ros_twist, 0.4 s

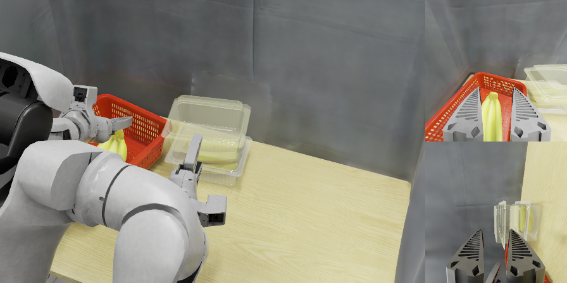R 430 -45 203, 96 26 -8, -8 -2 -100, 74. L 465 217 187, 82 17 -54, 21 -98 0, 90. Camera -352 -443 1062, 66 31 -68, 42 -91 0

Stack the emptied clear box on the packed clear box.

right_twist: {linear: {x: 0.002, y: 0.003, z: 0.001}, angular: {x: 0.00, y: 0.00, z: 0.00}}
right_gripper: {position: 0.075}
left_twist: {linear: {x: 0.000, y: 0.000, z: 0.000}, angular: {x: 0.00, y: 0.00, z: 0.00}}
left_gripper: {position: 0.090}
